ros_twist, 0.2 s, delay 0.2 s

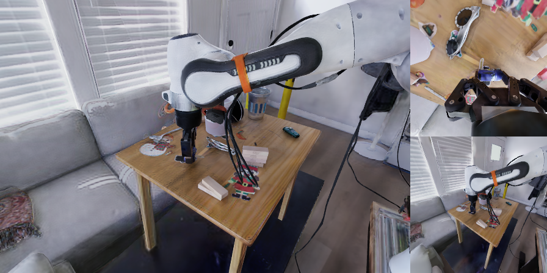R 681 157 22, -1 -2 -100, -49 87 -1, 67. Camera 339 587 433, 47 -71 -53, -83 -56 1

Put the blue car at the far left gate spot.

twist: {linear: {x: 0.000, y: 0.001, z: -0.022}, angular: {x: 0.00, y: 0.00, z: 0.00}}
gripper: {position: 0.027}
